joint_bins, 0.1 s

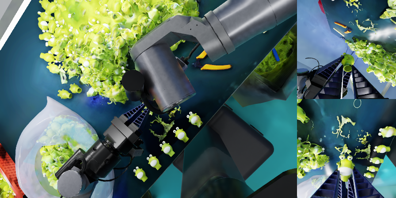R joints -53 -71 60 -129 -74 63 72, 259 -121 131, 1 27 -96, -100 4 0, 28. L joints -45 48 -74 -101 142 20 -26, 261 -96 138, -4 -93 -37, 80 19 -57, 20. Camera 211 -233 763, 10 18 -98, -76 -62 -19

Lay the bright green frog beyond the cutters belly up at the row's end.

128 128 128 128 128 128 128 40 129 133 130 124 129 130 129 99
